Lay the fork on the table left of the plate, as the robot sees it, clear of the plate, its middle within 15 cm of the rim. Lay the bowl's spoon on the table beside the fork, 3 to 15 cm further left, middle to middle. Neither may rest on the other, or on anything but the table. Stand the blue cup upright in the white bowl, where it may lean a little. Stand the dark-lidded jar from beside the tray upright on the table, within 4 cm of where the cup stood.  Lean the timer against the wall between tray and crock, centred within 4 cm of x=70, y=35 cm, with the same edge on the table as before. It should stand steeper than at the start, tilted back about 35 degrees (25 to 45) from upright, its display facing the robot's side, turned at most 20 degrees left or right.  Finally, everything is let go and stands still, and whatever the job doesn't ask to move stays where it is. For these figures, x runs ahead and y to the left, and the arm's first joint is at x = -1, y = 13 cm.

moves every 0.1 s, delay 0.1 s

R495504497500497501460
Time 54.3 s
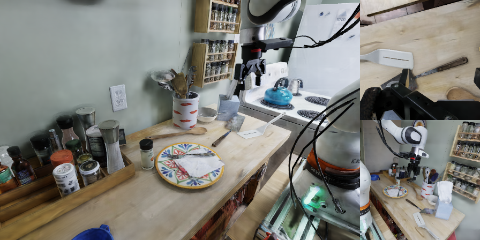C527 R573552422516598492414510450089e633460333

R490508495501494501460
R476517488502486503460
R464526483503478505460
R454533478503473506461
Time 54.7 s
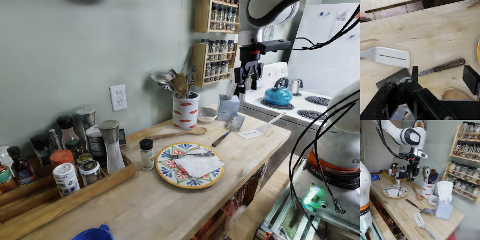C527 R570554421516599493417509444059e633459334

R450537474503470507471
R448539473502469508481
R448539473501468508491
R448539474500468508500
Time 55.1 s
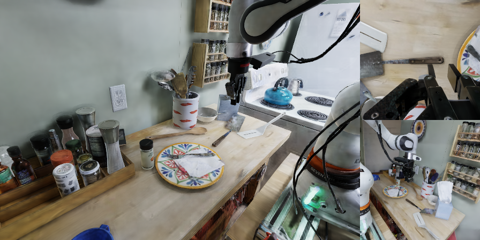C527 R556565413511599501437508423025e633459337

R448538474500468508500
R447538474499468509500
R447538474499468509500
R447539474498468508500
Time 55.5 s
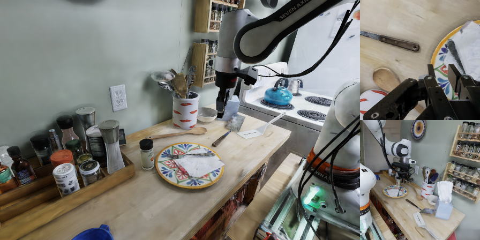C527 R541576405503600504464505407025e629457344

R446539474498468508500
R450537476497471507500
R453534479497474506500
R462525486497480505500
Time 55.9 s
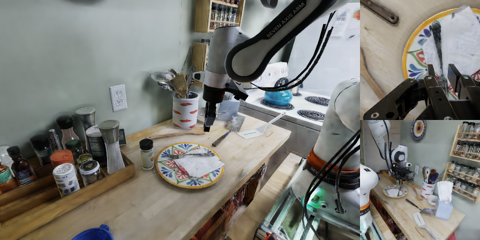C527 R527587397495600502494502400025e619455352

R469516492497485504500
R478508498498491503500
R484502502499495502500
R488499503499497502500
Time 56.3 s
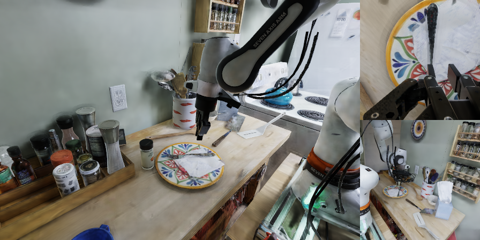C527 R520593393493600499508500400025e611456356

R490497503
R492497503
R492497502
R493498502
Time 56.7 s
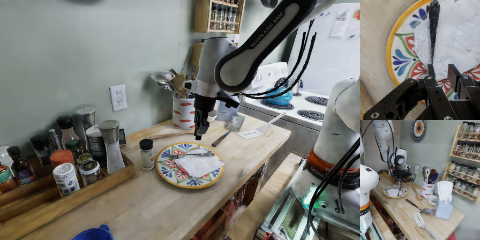C527 R519593394492600499510500400025e610456357

R495499501
R497500500
hold
hold
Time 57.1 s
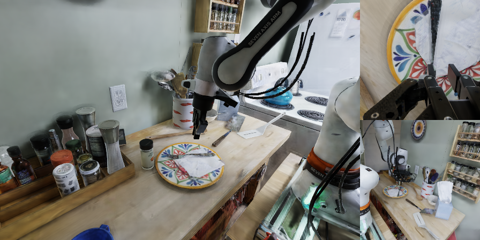C527 R518592394491600498510499401025e609456358

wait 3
R500508500501501499500
R499515500
R497528499501501496500
R496538498501501495500
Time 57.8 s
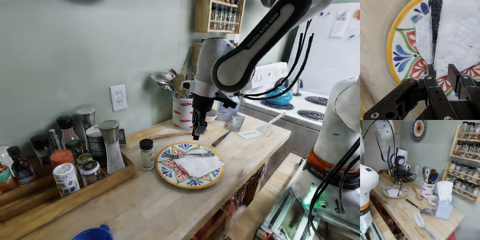C527 R517595394491600498510499401025e606456359

R494544498501502493500
R491546499502502493500
R490540499502502494500
R490534499501502495500
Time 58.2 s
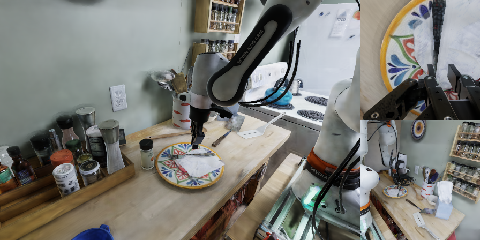C527 R517605394496600498510499400025e597459363

R491526499501502496500
R493520499501501496500
R494512499502501497500
R496506499
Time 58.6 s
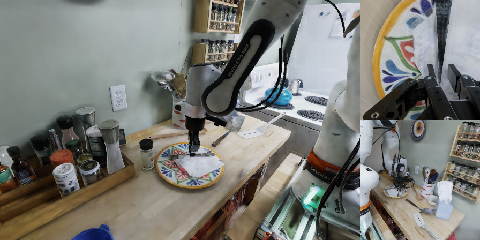C527 R515614394500600498509498400025e589462367

R497502499
hold
hold
hold
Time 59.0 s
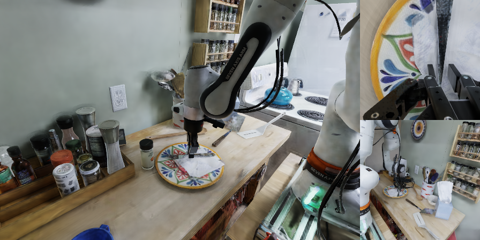C527 R515615394501600499509498400025e587463368

hold
hold
hold
hold
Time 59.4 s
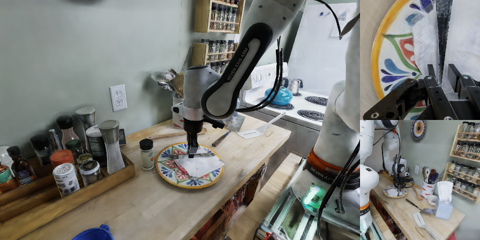C527 R514615394501600500508500400025e587463368

hold
hold
hold
R501499501500500500475
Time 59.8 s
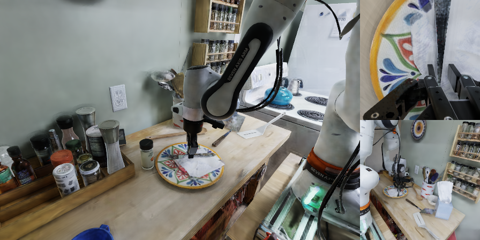C527 R514615393501600500508500400025e587463368

R501499501500500500475
R501499501500500500479
R501499501500500500489
R501499501500500500494
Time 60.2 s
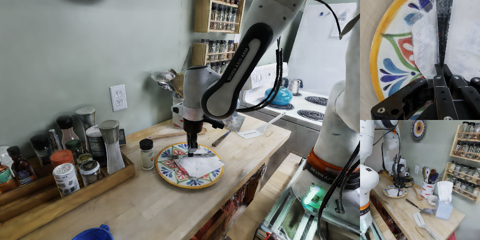C527 R514615393501600500508500400006e587463368

R501499501500500500495
R501492499500500500495
R501486498
R501471491500502500495
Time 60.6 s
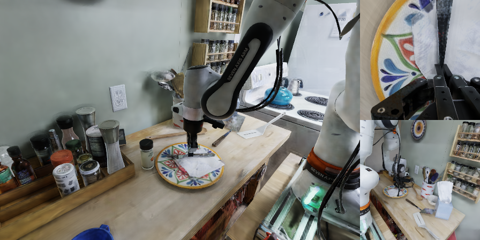C527 R514614394501600500508500400006e587462368

R501458485500504500495
R498458473499510501495
R496463462499516502495
R494476450499523502495
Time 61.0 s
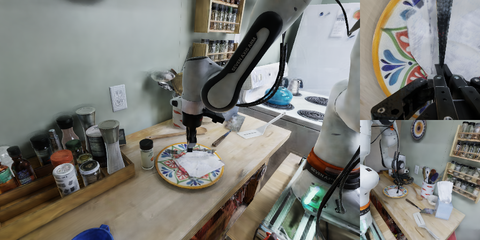C527 R512606391501600501503501400006e592460364

R494489441499528502495
R491497436499530502495
R487500436499530502495
R478501439499529502495
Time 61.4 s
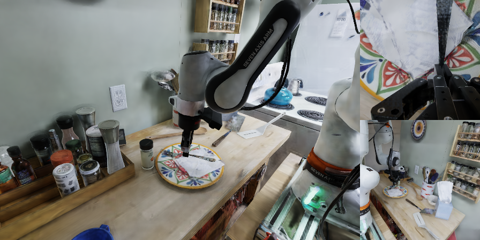C527 R508602375499600501477500403006e595459360

R470502443500527503495
R460505446500524503495
R454509448500521502495
R456520455500517501495
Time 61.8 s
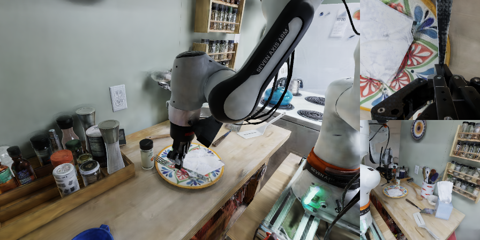C527 R499601356496600503450500414006e591460358

R460531462499514500495
R471541473499509499495
R479547482499506499495
R485542490499503500495
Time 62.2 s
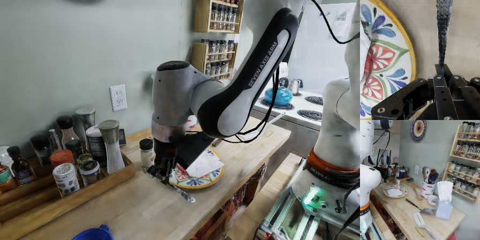C527 R491607348496600503441500419006e581464358

R490534494
R492522496
R494512497
R495505497
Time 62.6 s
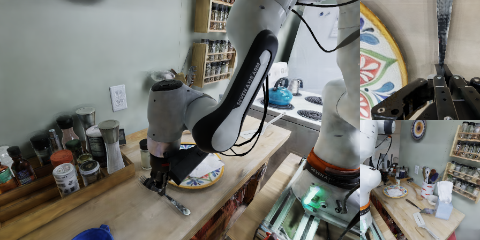C527 R489616346496600502439499420006e573469360

R496503497
R497503498
R498503498
R498503498
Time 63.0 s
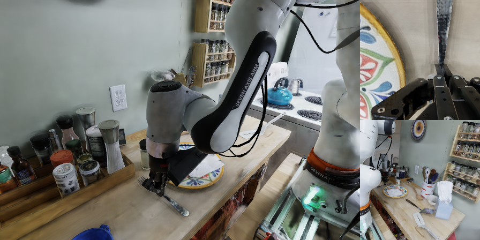C527 R488616346496600502439499421006e572469360

R499503498
R499502499
hold
hold
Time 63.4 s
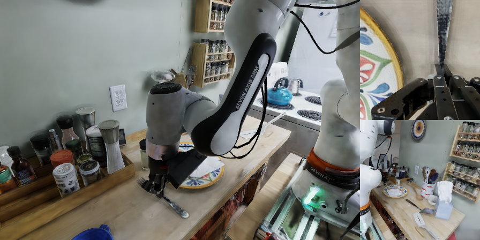C527 R488617345496600503439499420006e572470359

hold
hold
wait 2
R501499500500500500519
R501499500500500500519
